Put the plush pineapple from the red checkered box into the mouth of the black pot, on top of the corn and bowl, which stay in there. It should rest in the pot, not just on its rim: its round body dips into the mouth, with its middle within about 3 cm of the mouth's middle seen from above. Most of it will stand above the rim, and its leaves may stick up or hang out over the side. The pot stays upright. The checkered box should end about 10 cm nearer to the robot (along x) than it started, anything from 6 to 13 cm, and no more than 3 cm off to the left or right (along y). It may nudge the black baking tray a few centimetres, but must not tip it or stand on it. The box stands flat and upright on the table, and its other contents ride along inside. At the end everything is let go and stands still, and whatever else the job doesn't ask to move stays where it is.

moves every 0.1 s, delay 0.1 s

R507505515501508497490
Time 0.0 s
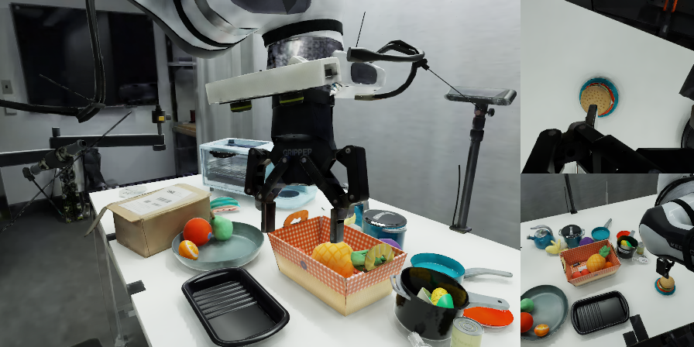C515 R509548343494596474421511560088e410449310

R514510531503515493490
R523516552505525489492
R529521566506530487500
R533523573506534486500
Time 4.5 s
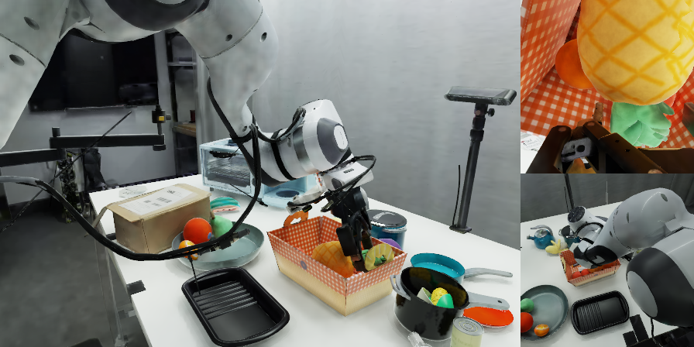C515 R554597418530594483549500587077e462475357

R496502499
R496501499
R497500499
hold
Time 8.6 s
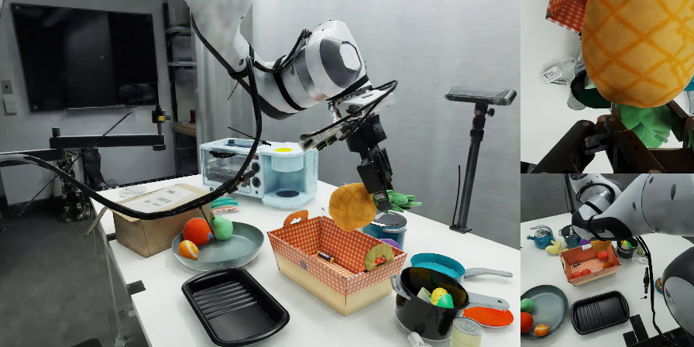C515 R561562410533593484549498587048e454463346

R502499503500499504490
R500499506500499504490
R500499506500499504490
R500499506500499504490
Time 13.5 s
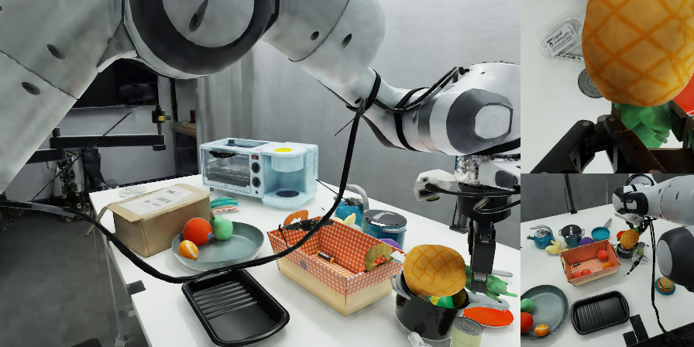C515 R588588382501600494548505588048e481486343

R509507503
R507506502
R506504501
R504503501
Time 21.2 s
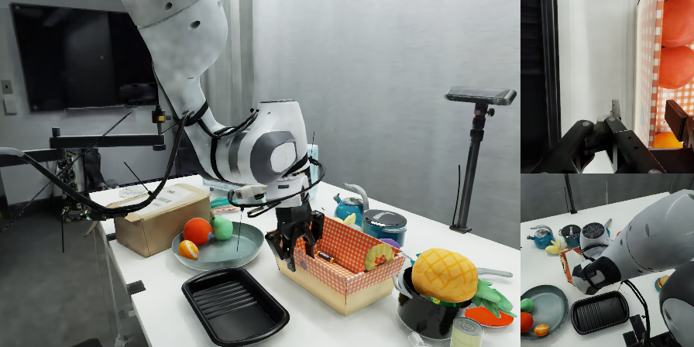C515 R519598421513599510584484552049e449461348

R502497499
R502498498
R501499498
R501499498
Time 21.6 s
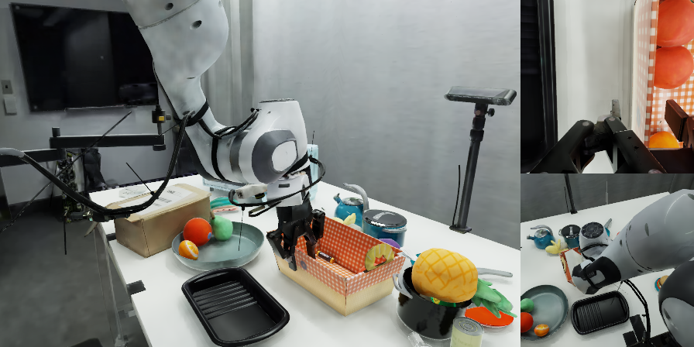C515 R520598422514599510583483552049e450462348

hold
hold
hold
hold
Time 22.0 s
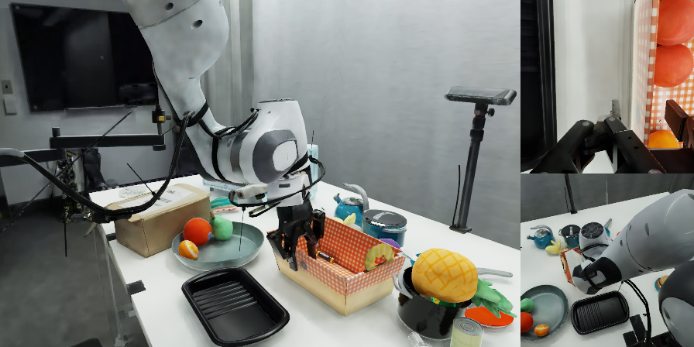C515 R520598421514598509583483553049e450462348

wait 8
R499499499500500500460
R499499499500500500460
R499500499500500500460
R499500499500500500464
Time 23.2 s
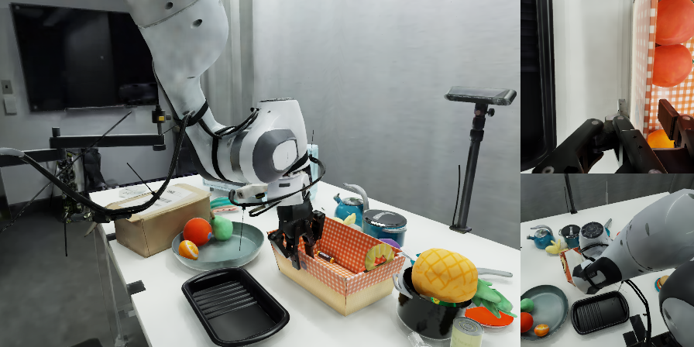C515 R520597422515598510583483553036e450462348

R499500499500500500473
R499500499500500500483
R499500499500500500492
R499500499500500500494
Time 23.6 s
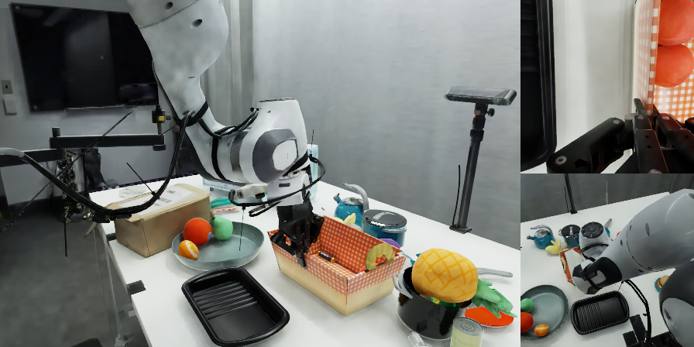C515 R520597422515598510583483553006e449461348

R499500499500500500494
R499500499500500500494
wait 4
R490500494
R479500489
R468500482
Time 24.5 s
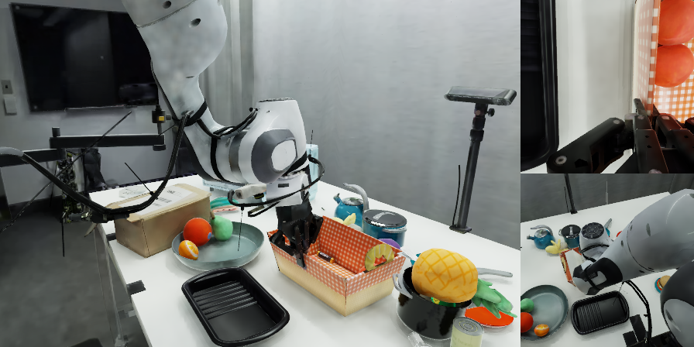C515 R519597421515598510583482553006e449461347

R460500478
R455500476
R454500474
R457500475
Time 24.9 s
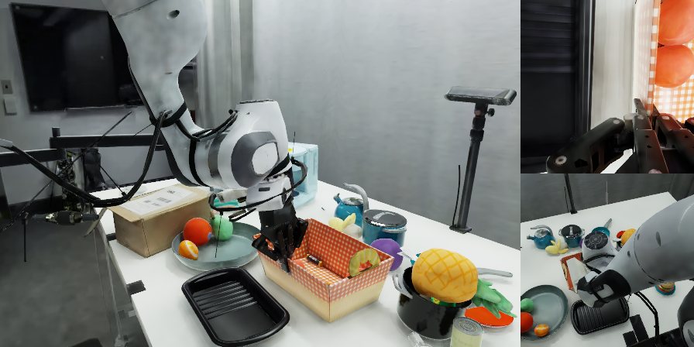C515 R510597416515598510583482553006e444457344

R461500476
R473500483
R485500490
R494500495
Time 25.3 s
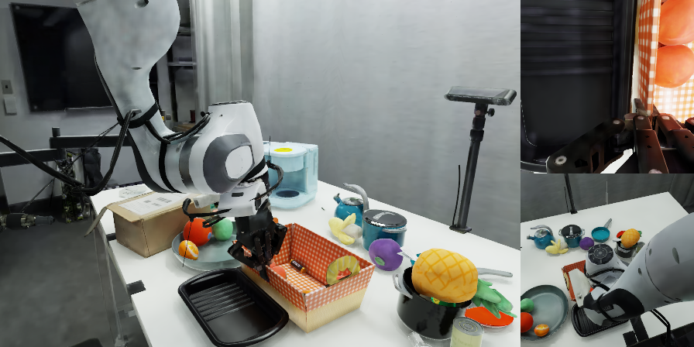C515 R499597410515598510583483553006e438454340

hold
hold
hold
hold
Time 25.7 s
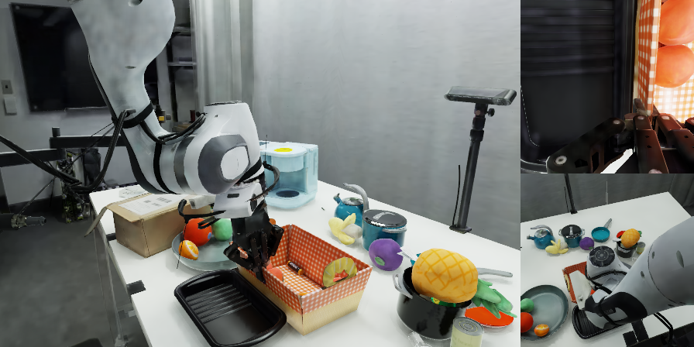C515 R498597409515598510583483553006e437454339

R501499501500500500529
R501499501500500500529
R501499501500500500528
R500499501500500500518
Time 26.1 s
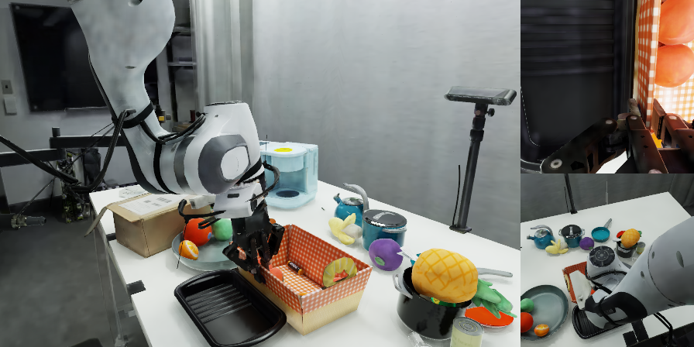C515 R498597409515598509583483553021e437454339

R498482500500500500510
R495465498
R492445495
R487430492
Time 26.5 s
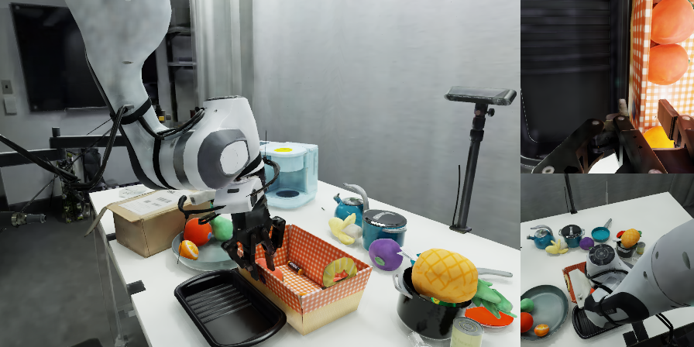C515 R498595409515598510583482553035e436453338

R484429492
R482434491
R484457492
R487478494500498503500
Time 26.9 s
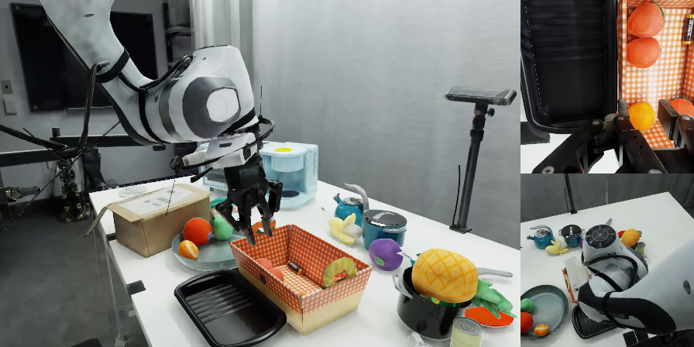C515 R497574408517598510584480551035e424449325

R489494496499498503500
R491502498499498503500
R493504500499498503500
R494503501499498503500
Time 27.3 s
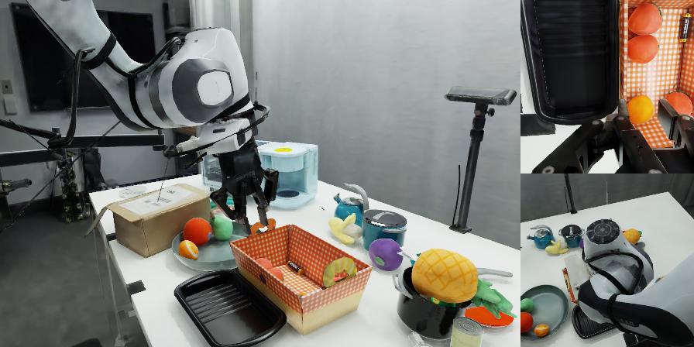C515 R496569406517598510584480551035e420448320

R495501502499499503500
R498500502
hold
R504499501
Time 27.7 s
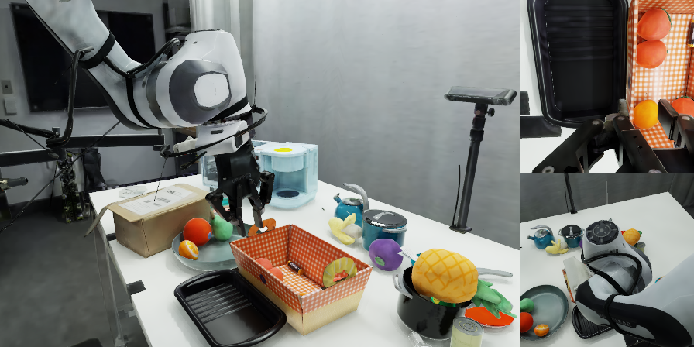C515 R493570407514599509583483553035e419448320

R505499501
R504499501
R502500501
R501501501
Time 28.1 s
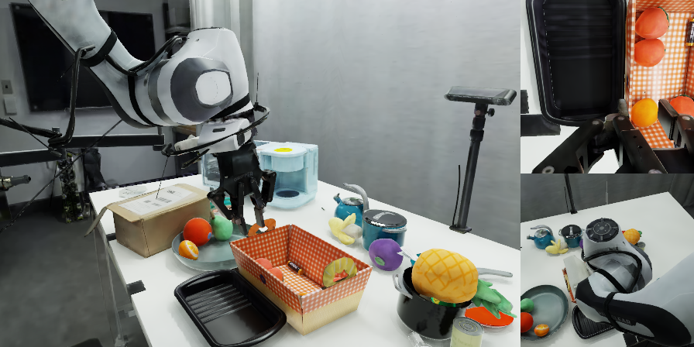C515 R494570406514599509583483553035e419448320

R500502501
R500502501
hold
hold
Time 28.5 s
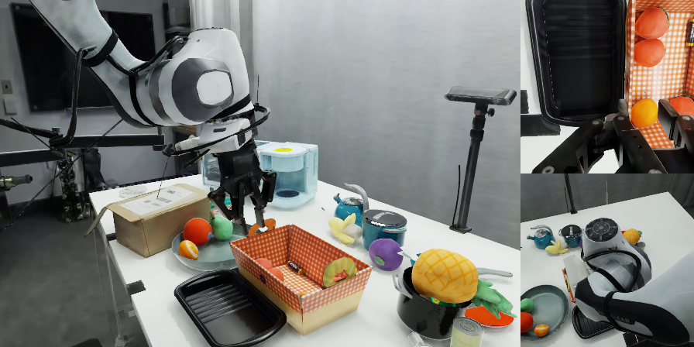C515 R494570407514599509583483553035e420448321

hold
hold
hold
hold
